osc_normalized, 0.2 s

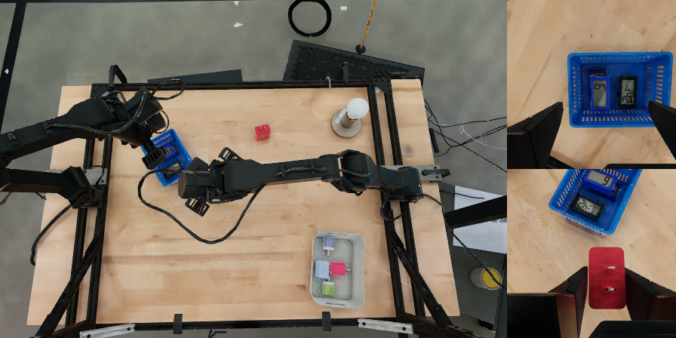R 22 101 125, 29 39 -88, 83 -56 2, 27. L 129 248 131, 11 -21 -97, -86 -52 1, 79. Camera -185 -17 996, 26 -1 -97, -2 -100 1

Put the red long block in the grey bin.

[-0.001, 0.006, 0.017, 0.000, 0.000, 0.000, 1.00, 0.000, 0.000, 0.000, 0.000, 0.000, 0.000, -0.99]
